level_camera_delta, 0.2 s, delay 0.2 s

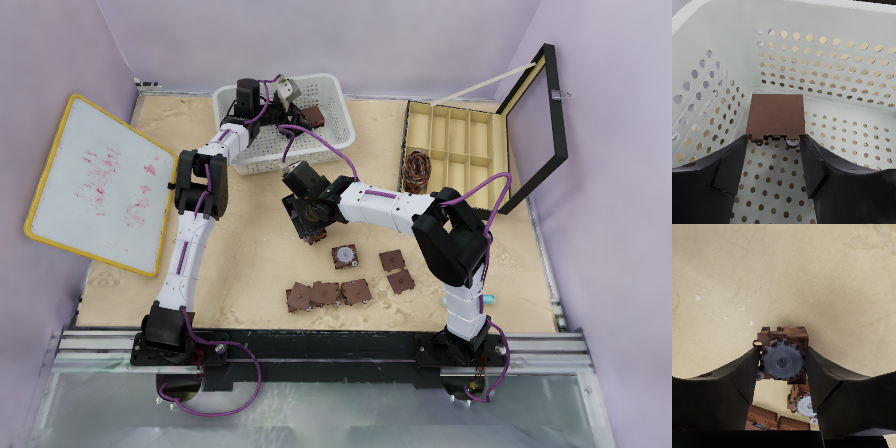R -21 920 476, -26 88 40, 85 2 53, 49. L -50 948 833, 86 26 43, 45 0 -90, 56. Camera 975, 4 89 46, 100 -4 0

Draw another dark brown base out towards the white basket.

R511527522500542498456 L500489500502500500521
